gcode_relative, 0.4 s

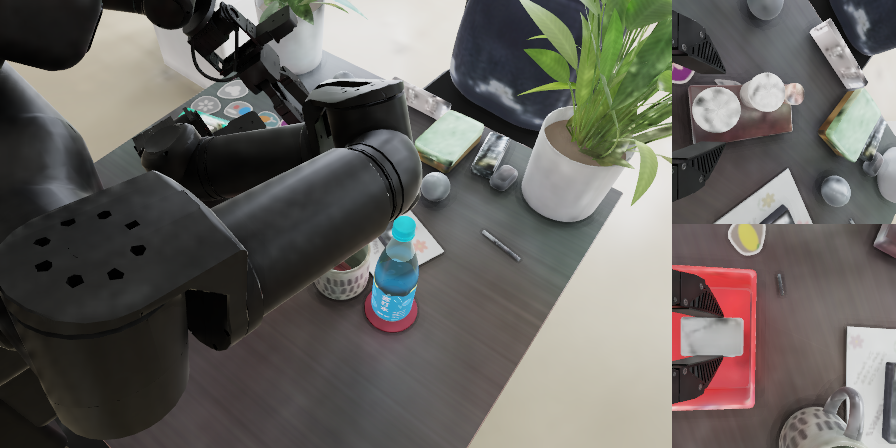R 259 76 53, 17 -4 -98, -24 -97 -1, 40. L 544 185 87, 43 -38 -82, -67 -74 -1, 72. Camera -5 -427 790, 44 42 -79, 70 -72 0

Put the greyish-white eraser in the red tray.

T1 G91 G1 X-0.6 Y-0.1 Z-8.3 A0.0 B0.2 C-0.1 S0.0
T2 G91 G1 X4.5 Y-3.9 Z-9.6 A0.0 B0.0 C0.0 S71.7
